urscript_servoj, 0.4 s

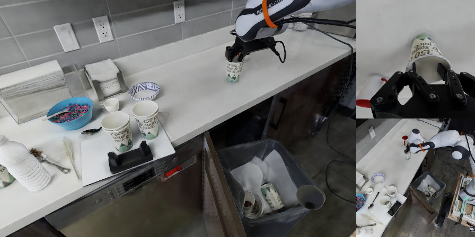R joints -9 36 -2 -87 3 145 -2, 788 -154 102, 36 -7 -93, 19 98 0, 53. Camera 160 519 517, 67 -36 -65, -52 -85 -7
servoj([-0.1571, 0.6250, -0.0432, -1.5129, 0.0484, 2.5314, -0.0346])
rq_move(102)

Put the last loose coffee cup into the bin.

servoj([-0.1634, 0.6499, -0.0341, -1.5273, 0.0559, 2.5701, -0.0426])
